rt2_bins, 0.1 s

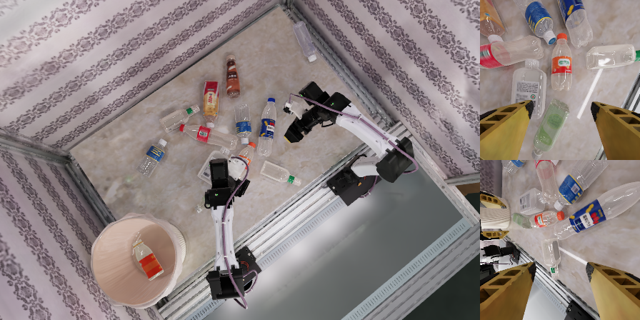R 269 -178 169, 13 58 -80, 28 -80 -54, 67. L 272 84 139, 17 -41 -90, -91 -42 1, 78. Camera 148 148 1368, 12 -9 -99, -61 -80 0

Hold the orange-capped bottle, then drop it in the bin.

0 128 128 128 128 128 128 67 129 121 120 128 128 128 40
